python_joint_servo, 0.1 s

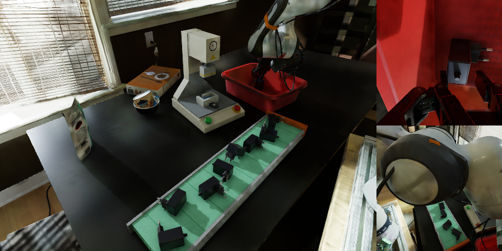R joints -38 52 -5 -95 14 169 -36, 546 -528 64, 27 -26 -93, 31 93 -17, 41. Camera 191 502 535, 51 -63 -59, -80 -60 -4
arm.servo_j([-0.669, 0.906, -0.091, -1.659, 0.252, 2.946, -0.635])
arm.gripper.move(0.041)

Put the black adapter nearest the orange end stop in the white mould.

arm.servo_j([-0.658, 0.758, -0.095, -1.823, 0.266, 2.941, -0.617])
arm.gripper.move(0.062)
